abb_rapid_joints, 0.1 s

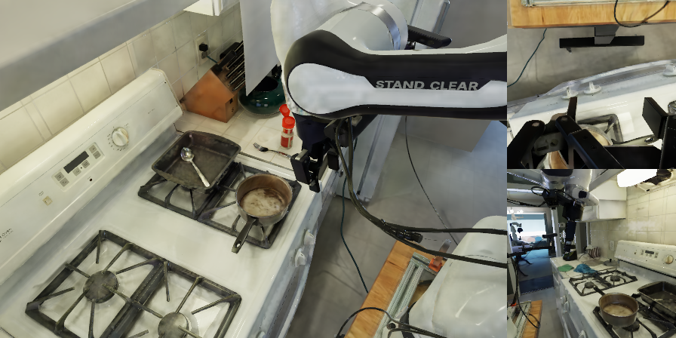R joints -3 -33 1 -138 -4 90 2, 304 -35 316, -26 -6 -96, 5 100 -8, 68. Camera 151 396 783, 43 -56 -71, -79 -61 0
MoveAbsJ [-3.4,-33.4,0.6,-138.1,-4.5,90.3,2.0], vmax, fine, tool0;
g_MoveTo 67.8;

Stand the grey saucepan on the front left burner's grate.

MoveAbsJ [-3.7,-27.5,1.8,-138.3,-4.3,98.2,7.5], vmax, fine, tool0;
g_MoveTo 50.4;
